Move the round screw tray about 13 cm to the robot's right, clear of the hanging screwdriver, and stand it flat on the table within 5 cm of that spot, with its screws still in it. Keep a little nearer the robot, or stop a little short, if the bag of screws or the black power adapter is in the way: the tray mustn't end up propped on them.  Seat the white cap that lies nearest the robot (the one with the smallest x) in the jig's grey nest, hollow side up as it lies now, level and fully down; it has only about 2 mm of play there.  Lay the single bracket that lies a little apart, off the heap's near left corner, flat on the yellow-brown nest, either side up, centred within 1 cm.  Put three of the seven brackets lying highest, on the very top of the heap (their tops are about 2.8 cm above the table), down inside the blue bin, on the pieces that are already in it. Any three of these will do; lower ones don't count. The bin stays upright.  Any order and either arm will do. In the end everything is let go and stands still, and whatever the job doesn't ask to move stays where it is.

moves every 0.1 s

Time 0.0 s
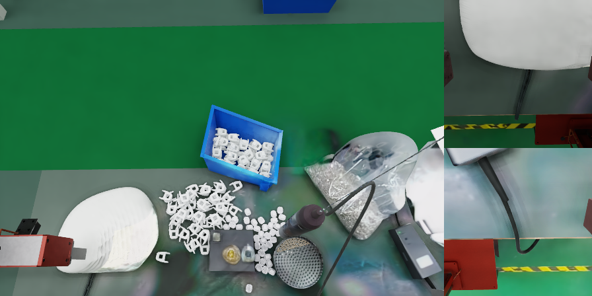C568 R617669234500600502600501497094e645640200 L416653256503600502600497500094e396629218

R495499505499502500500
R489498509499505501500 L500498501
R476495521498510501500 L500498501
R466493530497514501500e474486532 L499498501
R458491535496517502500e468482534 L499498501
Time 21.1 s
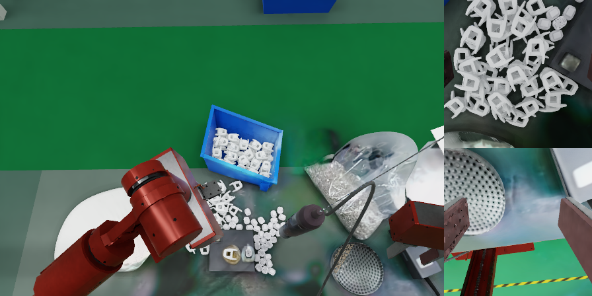C568 R591663253495596474598500480059e621625224 L488659280518598509547500412093e432612231

L496497508500496499500
L499499502e495496503
Le494497502
hold
hold
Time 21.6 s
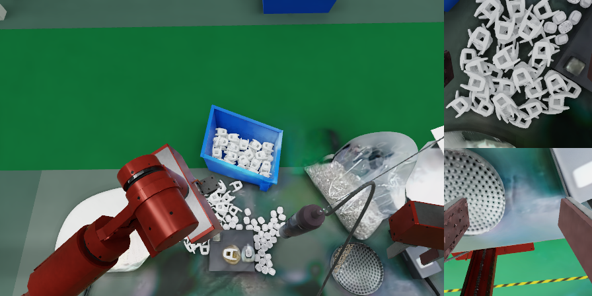C568 R591663253495596474598500480059e621625224 L488658282518598510549499413093e431611232

hold
L503505495498501504460
L506509491495501509460
L509520488493502512460
L510530486493503513471
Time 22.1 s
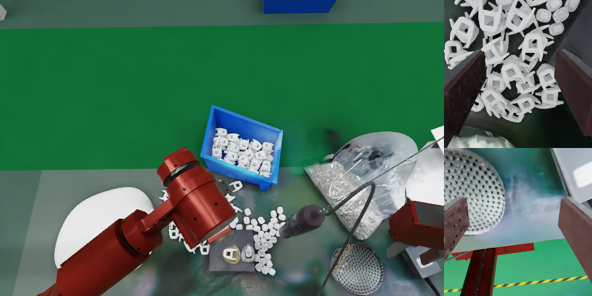C568 R591663253495596474598500480059e621625224 L490664278504600502548500412041e439606232

L507526492496501507484
L502519498499500501494
L500510500
L500502500
hold
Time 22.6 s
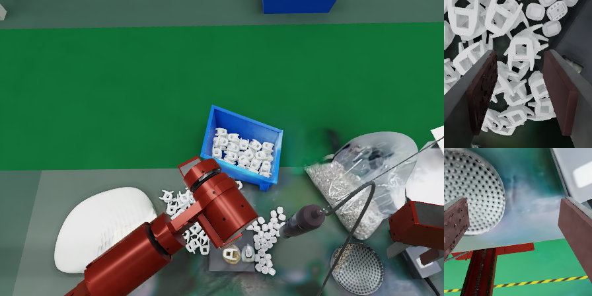C568 R591663253495596474598500480059e621625224 L492671276501600499547499412031e444606230

hold
L500505500
L499510499
L499514498
L499516499
L500513499
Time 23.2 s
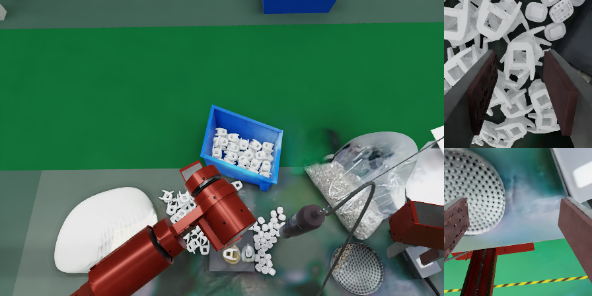C568 R591663253495596474598500480059e621625224 L492677276501600500547499412031e444609229

L500509499
L500504500500500500487
L500501500500500500487
L500500500500500500494
hold
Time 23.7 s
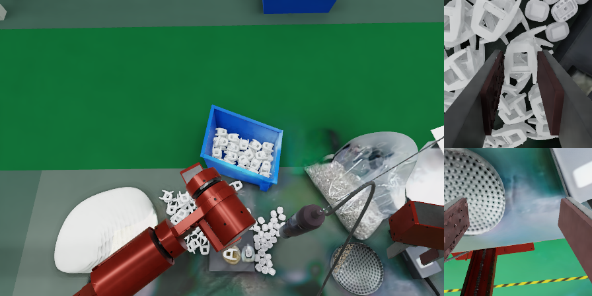C568 R591663253495596474598500480059e621625224 L492679276501600499547499412022e444610229

hold
hold
L500500500500500500506
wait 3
L500493500
L500486500
L506475513506500497500
L512468526511500494500
L516465536515500492500
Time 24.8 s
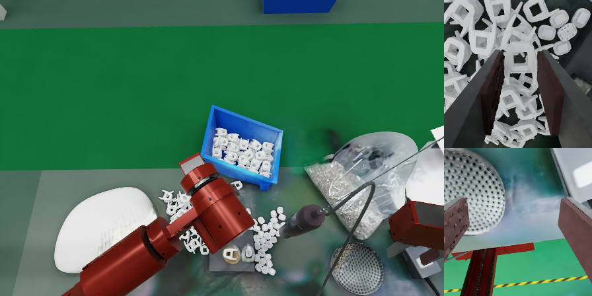C568 R591663253495596474598500480059e621625224 L495668283506599510547506412022e442608230

L520463544519500490500
L523474549519500489500
L524483553519500489500
L524496551518500490500
L522507548517500491500
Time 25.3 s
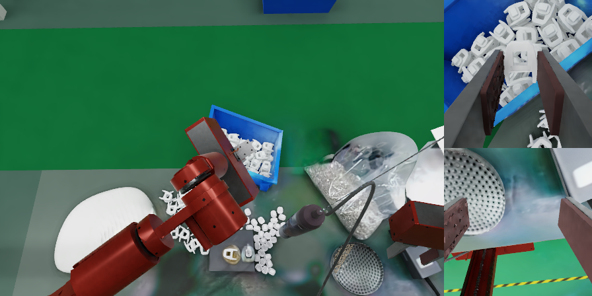C568 R591663253495596474598500480059e621625224 L508658311526586544551527418022e441607231

L515523531510500495500
L508535515
L505527507
L501519503
L501510501
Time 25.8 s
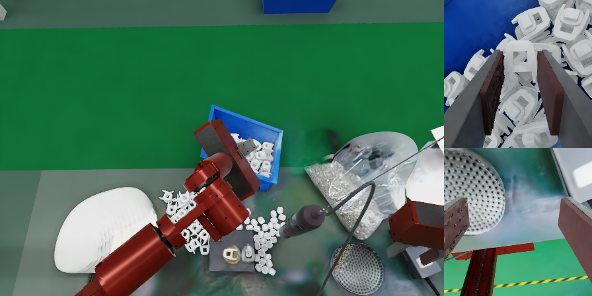C568 R591663253495596474598500480059e621625224 L511671318528583549552530420022e445610229

hold
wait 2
L500501500
L500502500
L500502500
L500502500
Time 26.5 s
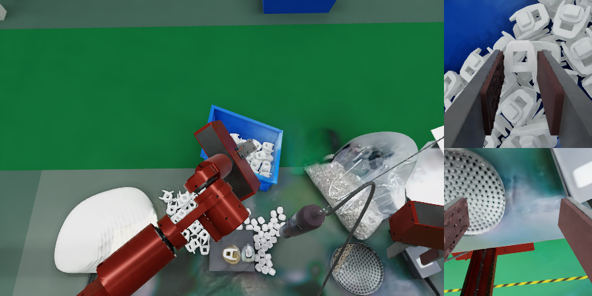C568 R591663253495596474598500480059e621625224 L511671318528583549552530420022e445610229

L500503500
L500503500
L500503500
L500503500
L500500500
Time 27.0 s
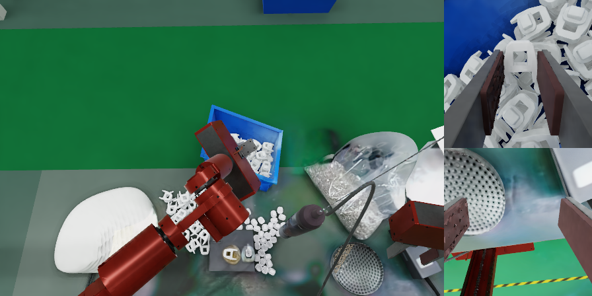C568 R591663253495596474598500480059e621625224 L511672318528582550552531420022e446610228

hold
hold
hold
hold
L500501500500500500514
L500501500500500500509
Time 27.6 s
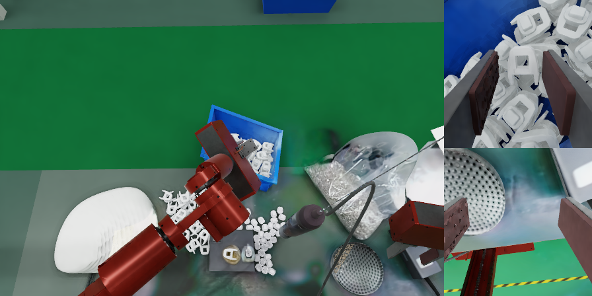C568 R591663253495596474598500480059e621625224 L511672318528582550552530420031e446609229

L500494500
L500488500
L497478495495490499500
L493470490490479498500
L485470485487473498500
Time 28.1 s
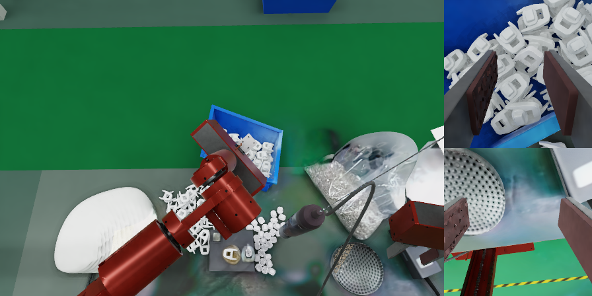C568 R591663253495596474598500480059e621625224 L509664314520588544568520430031e448604230

L474478481485469498500
L465489480484469498500
L459498478484469498500
L458504475484468498500
L459508473484468498500
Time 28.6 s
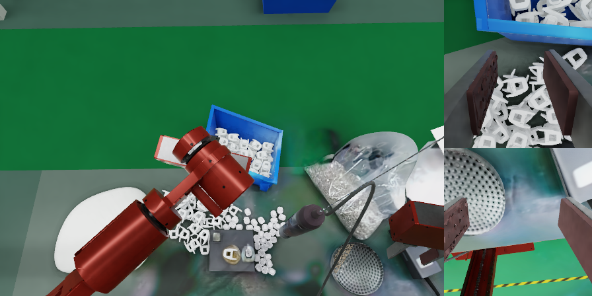C568 R591663253495596474598500480059e621625224 L491661303503597524596504473031e447595232

L460509473484468498500
L462510474484468498500e480500506
L473518481489478499500e482505504
L482525490494488499500
L491523496497495499500
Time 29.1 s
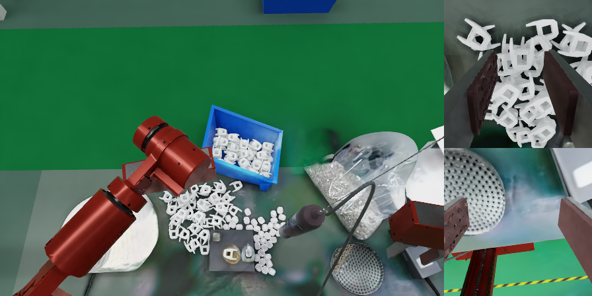C568 R591663253495596474598500480059e621625224 L473670291500600500598500520031e439598234

L498517499
L500508500
hold
hold
hold
L501504501
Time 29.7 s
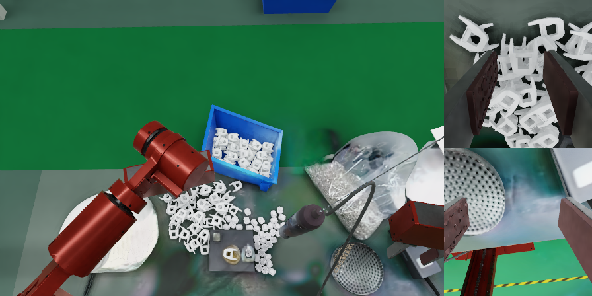C568 R591663253495596474598500480059e621625224 L473673291501600500598499521031e439600234

L502508501
L501512500
L500513500
L500510500
L501508500
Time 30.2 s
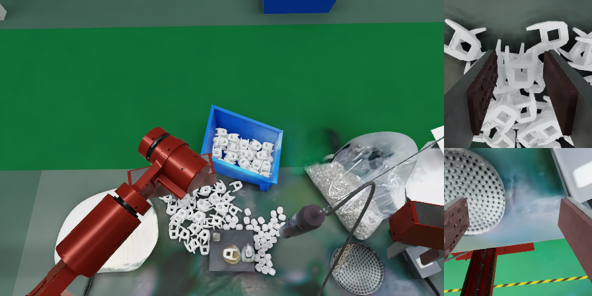C568 R591663253495596474598500480059e621625224 L474678291501600500598499521031e440601233

L500504500500500500487
L500501500500500500487
L500500500500500500495
hold
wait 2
L500500501500500500506
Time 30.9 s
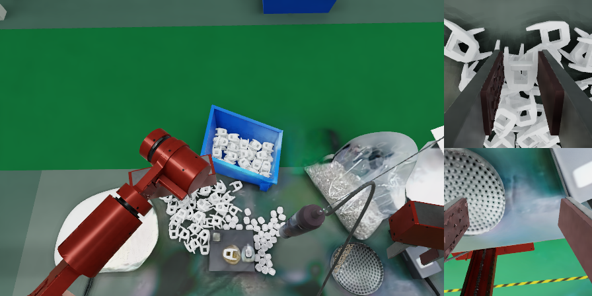C568 R591663253495596474598500480059e621625224 L474679291501600500598499521022e440601233

hold
hold
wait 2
L500493500
L501486500
L509476508505500498500
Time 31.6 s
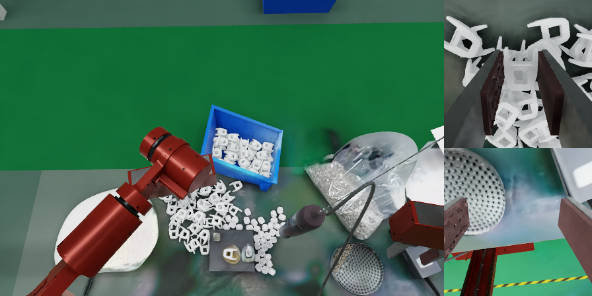C568 R591663253495596474598500480059e621625224 L475676291501600500598499520021e440601233

L517467516510500495500
L525464525514501493500
L532463531517501492500
L538475535518500491500
L541486538519500490500e504502499
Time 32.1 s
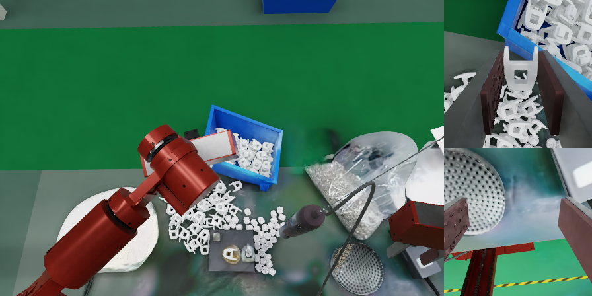C568 R591663253495596474598500480059e621625224 L491658308516594530596478517021e438601233

L540498536517500491500e506505497
L535510533515500493500
L524524522508500496500
L513534510
L507527504
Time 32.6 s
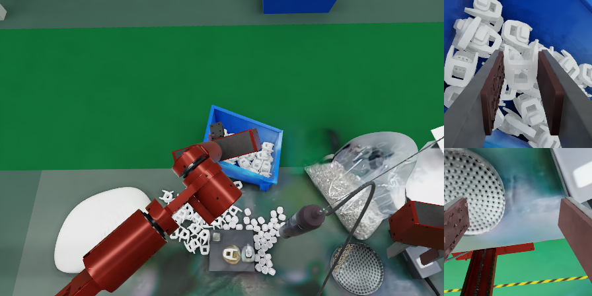C568 R591663253495596474598500480059e621625224 L504668320523586545594468513021e445603231

L504517502
L502508501
L501502500
hold
hold
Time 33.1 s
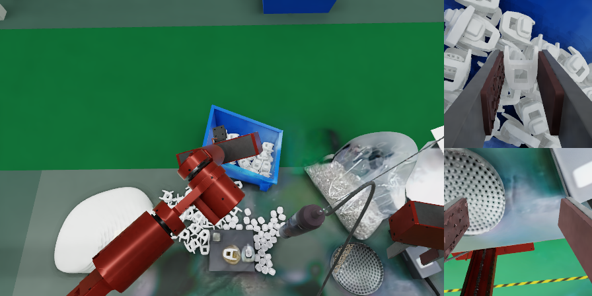C568 R591663253495596474598500480059e621625224 L505672320524586546594468512021e447603230

hold
L500501500
L500502500
L500502500
L500502500
L500503500
L500503500
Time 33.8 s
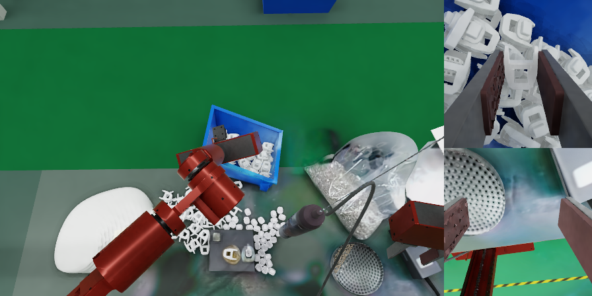C568 R591663253495596474598500480059e621625224 L505672321524585546594467512021e447603230

L500502500
L500503500
L500500500
L500500500
hold
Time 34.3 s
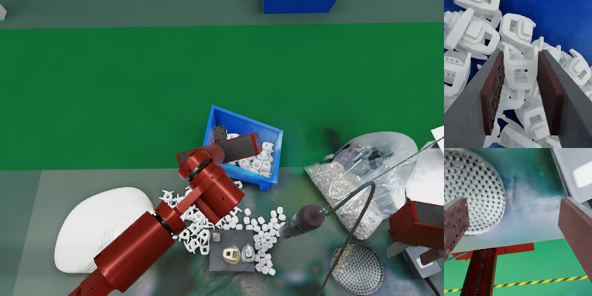C568 R591663253495596474598500480059e621625224 L505672321524585546594467512021e448603230

hold
hold
hold
L500500500500500500514
L500500500500500500509
L500495500
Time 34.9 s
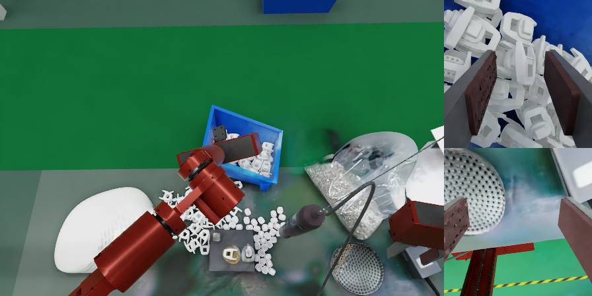C568 R591663253495596474598500480059e621625224 L505673321524586546594468512031e448602230

L500488500
L497476494497505503500
L495467489494509506500
L484469479492513508500
L475477467490516510500
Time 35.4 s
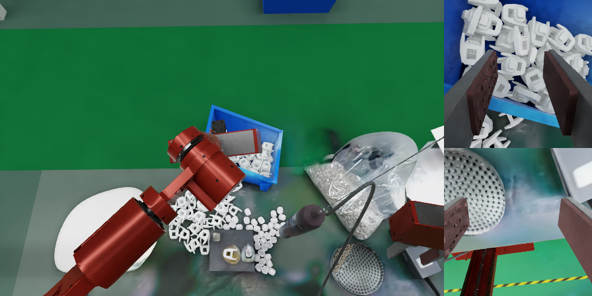C568 R591663253495596474598500480059e621625224 L501660312521592533598478499031e445596232

L464492462489515510500
L464501459490515510500
L465506459491515510500
L464509458490515510500
L466508459490515509500
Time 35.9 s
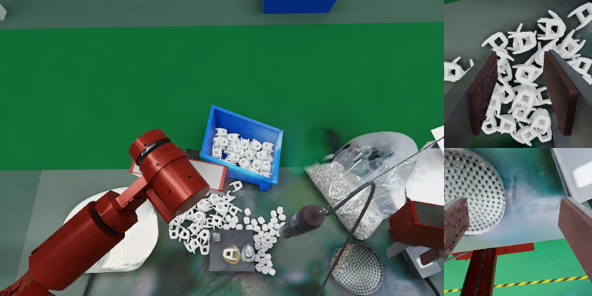C568 R591663253495596474598500480059e621625224 L482661290509599510596494473031e432602234

L465509458490514509500
L476518471494510507500
L485527482496506504500
L493523491498503502500
L498516498e503513495
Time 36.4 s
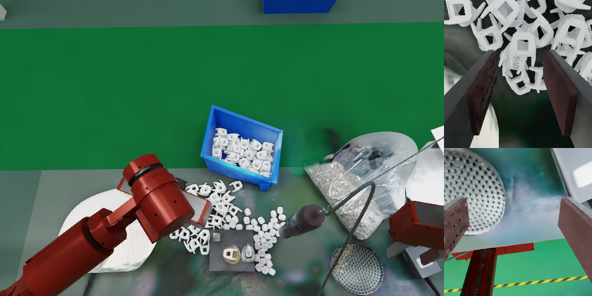C568 R591663253495596474598500480059e621625224 L471672278500600500592500461031e425609233

L500508500e504509496
hold
hold
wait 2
L500503501
L499508501500502500500
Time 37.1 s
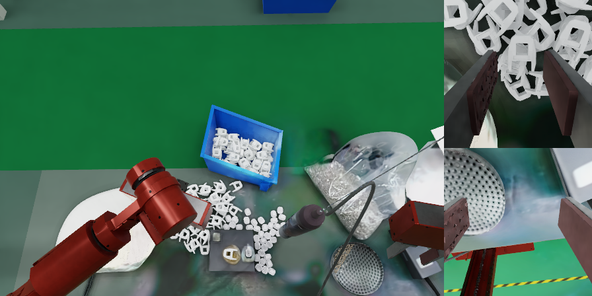C568 R591663253495596474598500480059e621625224 L472674278500600500591500459031e426612232

L499511499
L499512499
L500510500
L500507500
L500504500500500500487
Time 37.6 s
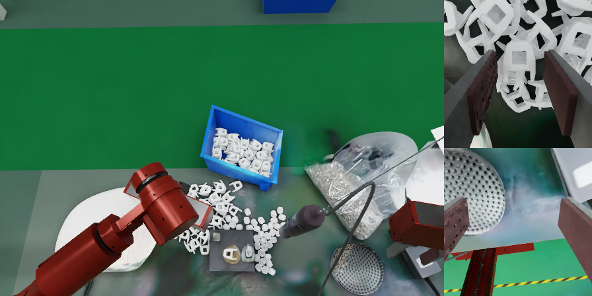C568 R591663253495596474598500480059e621625224 L472678278501600500591500458027e426614231

L500501500500500500487
L500500500500500500495
hold
hold
hold
L500500500500500500506
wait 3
L500494500
L500488501
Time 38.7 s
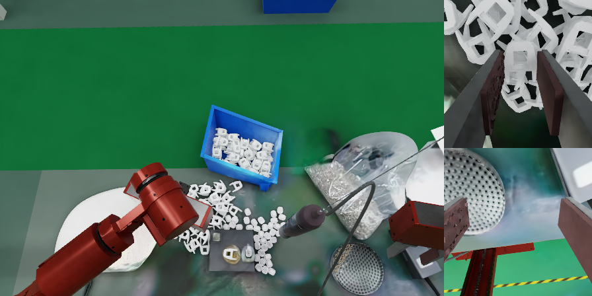C568 R591663253495596474598500480059e621625224 L472678278500600500591500458021e426614231

L506479511504500498500
L512472520507500496500
L518469530511500495500
L524467539514500494500
L527473542515500493500
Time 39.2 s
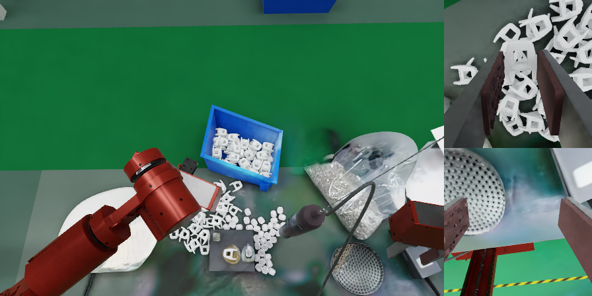C568 R591663253495596474598500480059e621625224 L481663293509598518591499458021e429607234

L528478545515500493500
L529487547515500493500
L530494548515500493500
L528504542513500494500
L524513537512500494500
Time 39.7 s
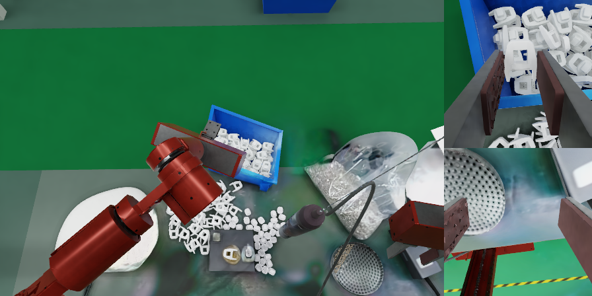C568 R591663253495596474598500480059e621625224 L496659318521587544591499458021e437603233

L515524523506500497500
L507533511
L505525505
L504516502
L502507501
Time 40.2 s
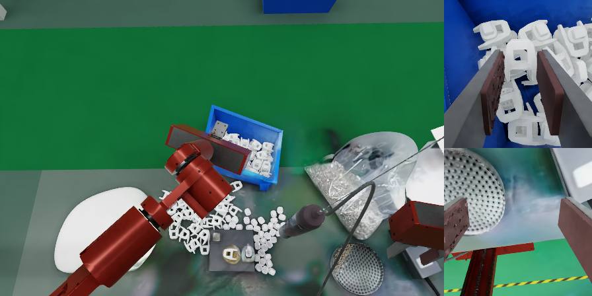C568 R591663253495596474598500480059e621625224 L499671323522586546591499458021e444603231

hold
hold
hold
L500502500
L500502500
L500502500
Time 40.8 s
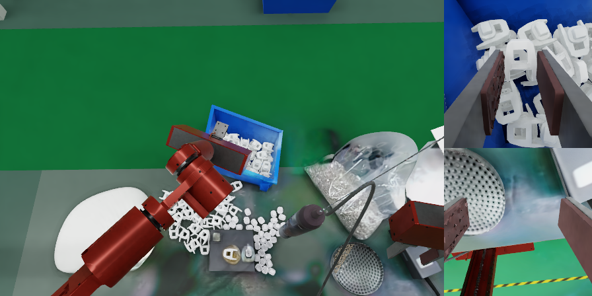C568 R591663253495596474598500480059e621625224 L499671323522586547591499459021e444603231

L500502500
L500503500
L500503500
L500502500
L500500500
